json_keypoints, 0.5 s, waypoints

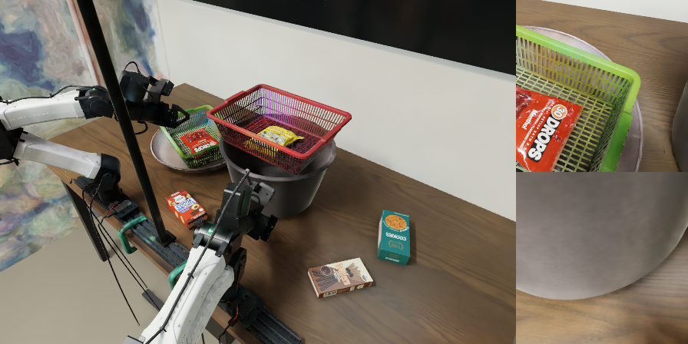R 191 -193 121, 83 24 -50, 16 -97 -20, 89. L 252 179 254, 90 -6 -44, 2 -99 17, 79. Camera -283 -571 759, 60 48 -64, 63 -77 1
{"right": {"points": [91.0, -221.9, 180.7, 182.1, -139.7, 132.3, 199.9, -245.4, 110.1]}, "left": {"points": [144.1, 186.0, 306.7, 252.5, 130.5, 262.1, 250.5, 227.6, 245.3]}}

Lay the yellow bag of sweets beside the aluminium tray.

{"left": {"points": [183.7, 93.2, 415.8, 278.2, 35.3, 351.5, 278.2, 123.6, 334.7]}}
